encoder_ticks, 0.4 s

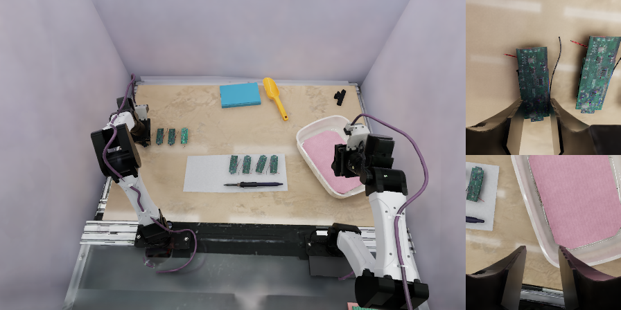R joints -6 49 54 -52 -12 -11, 229 -296 212, 68 13 -72, 19 -98 0, 39. L joints 21 118 82 -33 5 14, 406 457 20, 35 5 -94, 12 -99 -1, 29. Camera -163 24 977, 47 4 -88, 5 -100 -2
1985,2605,2667,1458,1915,1920,39,2285,3395,2982,1676,2099,2202,29

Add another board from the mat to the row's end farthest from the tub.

1985,2605,2667,1458,1915,1920,40,2283,3387,2976,1711,2112,2202,14
